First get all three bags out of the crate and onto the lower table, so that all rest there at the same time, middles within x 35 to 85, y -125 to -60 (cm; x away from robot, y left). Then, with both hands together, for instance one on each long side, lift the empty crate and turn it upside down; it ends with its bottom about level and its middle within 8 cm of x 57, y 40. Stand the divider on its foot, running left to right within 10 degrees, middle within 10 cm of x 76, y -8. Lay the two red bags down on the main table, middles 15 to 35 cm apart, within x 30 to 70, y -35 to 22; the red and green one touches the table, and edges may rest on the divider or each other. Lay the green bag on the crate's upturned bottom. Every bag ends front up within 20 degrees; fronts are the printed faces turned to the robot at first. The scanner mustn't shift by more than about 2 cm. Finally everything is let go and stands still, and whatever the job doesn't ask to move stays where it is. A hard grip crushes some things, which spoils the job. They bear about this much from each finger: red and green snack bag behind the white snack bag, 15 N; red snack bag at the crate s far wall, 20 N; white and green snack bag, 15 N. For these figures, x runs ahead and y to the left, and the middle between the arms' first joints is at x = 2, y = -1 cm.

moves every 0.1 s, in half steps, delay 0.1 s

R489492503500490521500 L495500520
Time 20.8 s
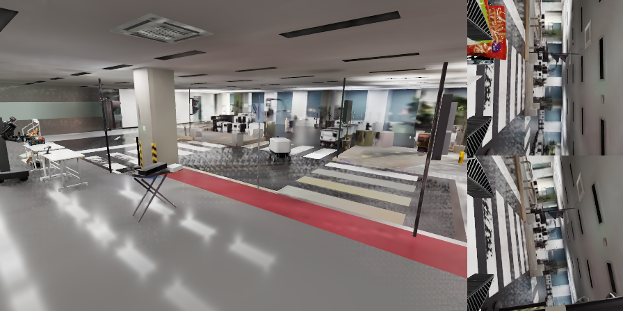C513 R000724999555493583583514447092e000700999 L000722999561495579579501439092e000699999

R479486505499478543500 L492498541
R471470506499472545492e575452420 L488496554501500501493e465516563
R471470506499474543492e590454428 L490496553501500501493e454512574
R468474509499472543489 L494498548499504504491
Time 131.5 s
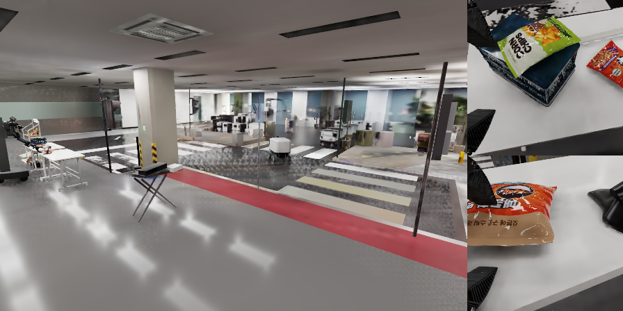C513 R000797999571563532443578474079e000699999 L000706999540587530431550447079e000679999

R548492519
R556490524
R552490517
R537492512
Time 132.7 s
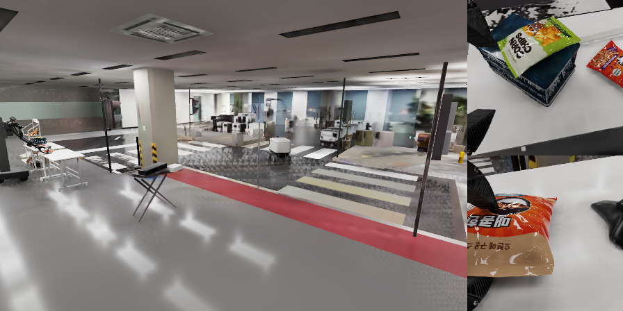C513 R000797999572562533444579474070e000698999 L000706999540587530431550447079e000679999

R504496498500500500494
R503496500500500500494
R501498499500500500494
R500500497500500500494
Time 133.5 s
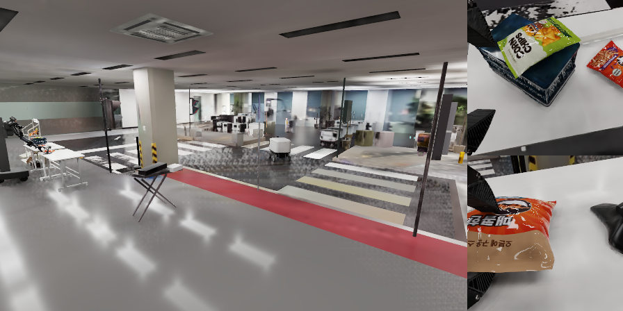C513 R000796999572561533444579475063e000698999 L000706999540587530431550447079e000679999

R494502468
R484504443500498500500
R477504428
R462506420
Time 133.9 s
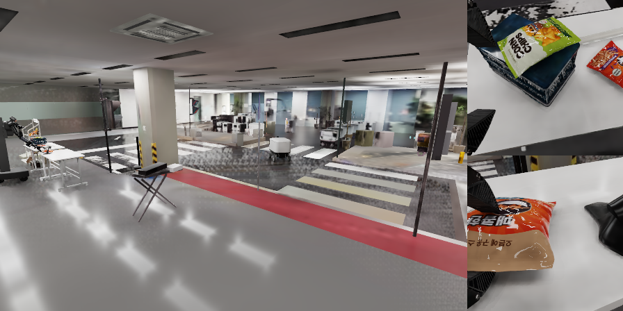C513 R000796999572561534445579475062e000697999 L000706999540587530431550447079e000679999

R450506427497498500500
R437506435499494501500
R433506437
R431506440499496501500
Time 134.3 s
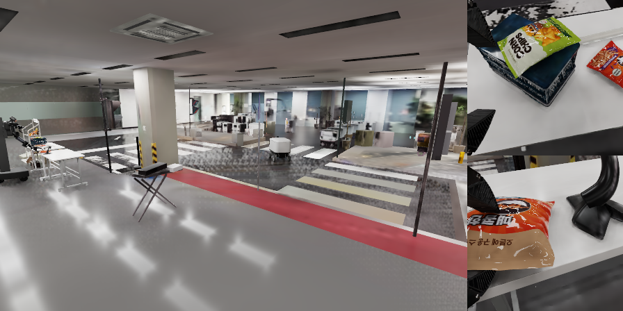C513 R000795999571561535445580474062e000695999 L000706999540587530431550447079e000679999

R431506440
R447506449e461492459
R461506459499498501500e471496476
R478504480499498501516
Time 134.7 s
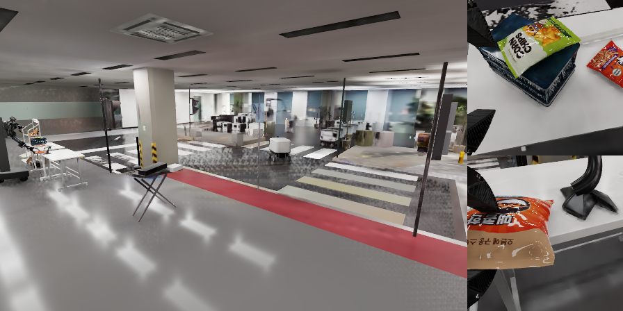C513 R000796999570561537446579472062e000693999 L000706999540587530431550447079e000679999

R491504489499500501516
R499500501500500500513
R502498504501500499505
R502498504
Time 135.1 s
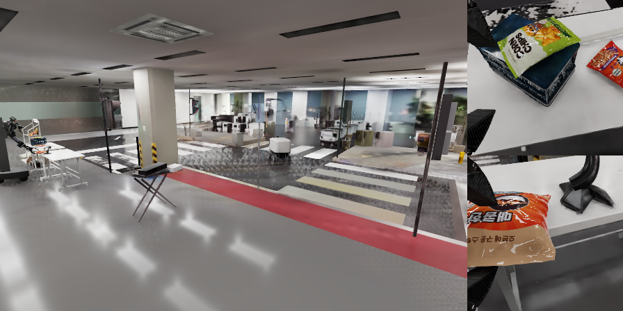C513 R000797999570562536445578471077e000693999 L000706999540587530431550447079e000679999

hold
R502498504
hold
R497496500510500483500
R494494497519500464500
R485512489510502483500
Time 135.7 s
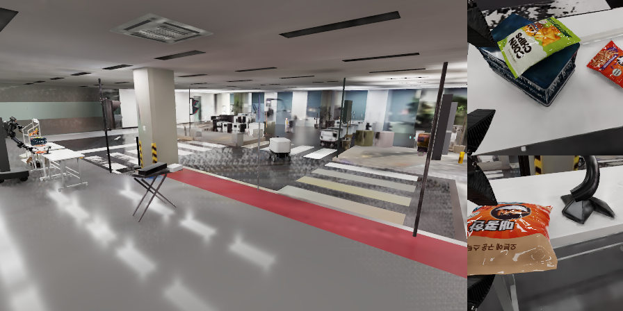C513 R000794999576551540455586476077e000695999 L000706999540587530431550447079e000679999

R494512495
R506496500
R503498500
R503498500
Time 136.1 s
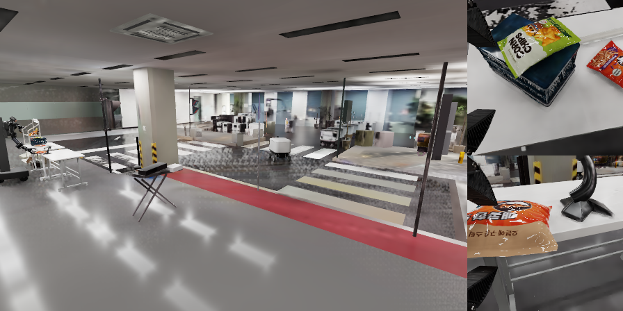C513 R000796999578547541458588478077e000698999 L000706999540587530431550447079e000679999

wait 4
R505500507504512487495
R506502514509526476495
R497510530513530474490
R504506528511530473490
R504504520509520481490
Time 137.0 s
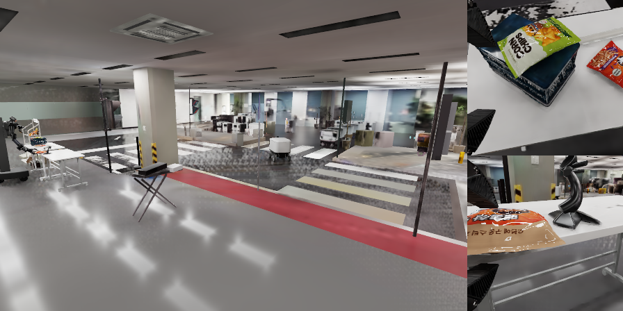C513 R000796999592528526473596491069e000705999 L000706999540587530431550447079e000679999

R501508514505510491490
R501504501500504497490
R499504504500500500490
R496502502500500500490
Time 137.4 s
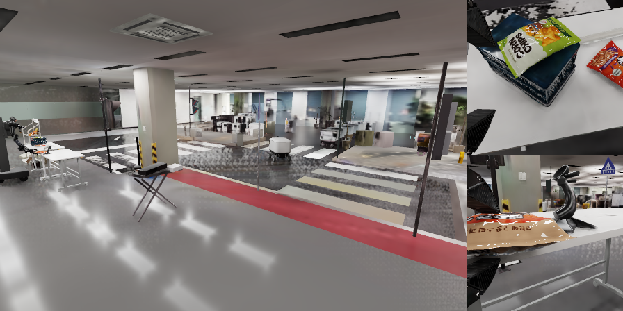C513 R000796999595524522477597494058e000708999 L000706999540587530431550447079e000679999

R496504502500500500490
R496504502501500501490
R496504502501500501490
R496504502500500500495
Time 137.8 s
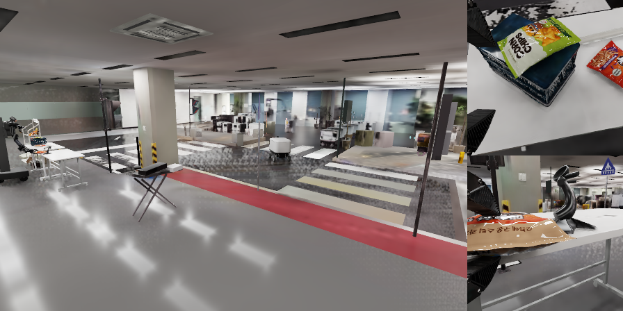C513 R000796999595524522477597495054e000708999 L000706999540587530431550447079e000679999

R497502500500500500495
R497494500500500500495
R497486500500500497505
R493472499501500493500
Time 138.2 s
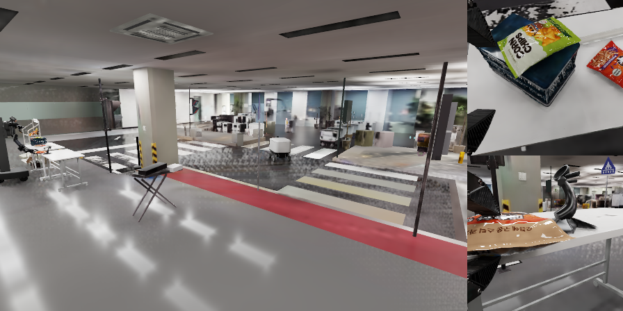C513 R000796999595524522477597494053e000707999 L000706999540587530431550447079e000679999

R497462497504500490500
R491446495504500487500
R487430494503500484500
R477416493504500490500
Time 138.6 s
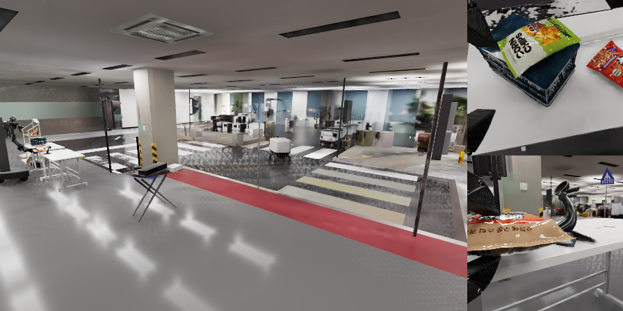C513 R000786999596516523485599496053e000705999 L000706999540587530431550447079e000679999

R471406490
R483436492
R497472497
R503492500e493504505
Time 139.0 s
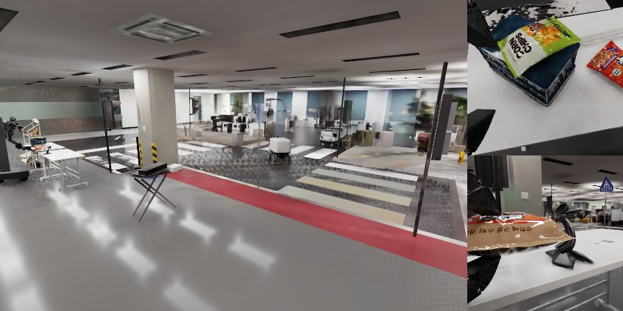C513 R000775999596515523486599497053e000701999 L000706999540587530431550447079e000679999

R504492501e495506506
R506494500
R507492501
R504494501
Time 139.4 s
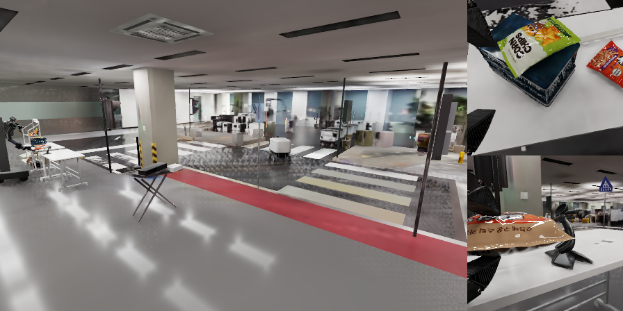C513 R000775999596514523486599497053e000702999 L000706999540587530431550447079e000679999

hold
hold
hold
hold
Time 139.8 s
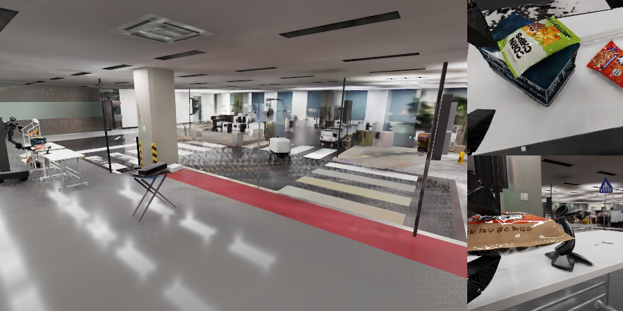C513 R000774999596514523486599497053e000701999 L000706999540587530431550447079e000679999

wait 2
R486462512499496501500
R474422522497490503500
R456380536499486501500
R444360547497484503500
R429378584497482503500
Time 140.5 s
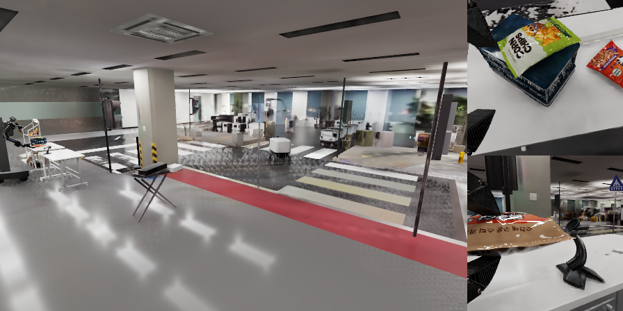C513 R000757999594517529484599495053e000693999 L000706999540587530431550447080e000679999

R420404609497482503500e438460479
R412446633499482504500e453488498
R415470639499484504500
R414490649502484507500
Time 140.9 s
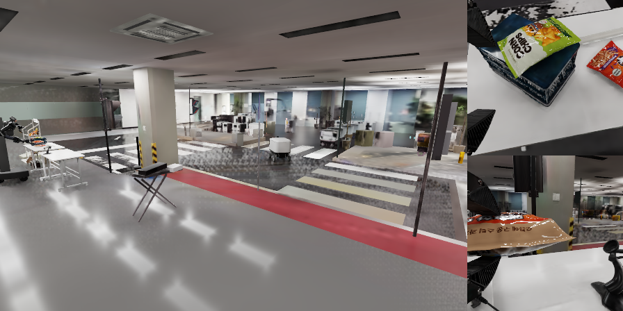C513 R000740999589520540483598489053e000686999 L000706999540587530431550447080e000679999

R414496651503484506500
R413502653500482506500
R413504653500482506500e516546536
R415522647502484507500e519554547
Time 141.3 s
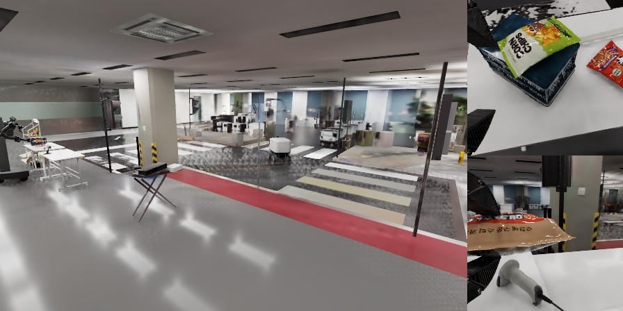C513 R000740999583523550482597486053e000692999 L000706999540587530431550447080e000679999

R414540649502482507500
R420576633499482507500
R427600620499482507500
R433618607497484506500e528552571
